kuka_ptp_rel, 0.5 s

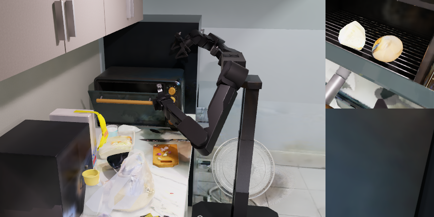R joints -106 77 75 -140 -76 -31 81, 341 -288 463, 77 2 -63, 35 -85 40, 99. L joints 26 -37 -39 112 61 -13 -27, 402 34 249, 42 -90 -14, -88 -44 17, 0. Camera 134 1776 839, 13 -93 -34, -99 -14 0

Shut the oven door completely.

L: PTP_REL {A1 3.66, A2 10.88, A3 -2.61, A4 0.33, A5 2.26, A6 9.52, A7 -6.74}
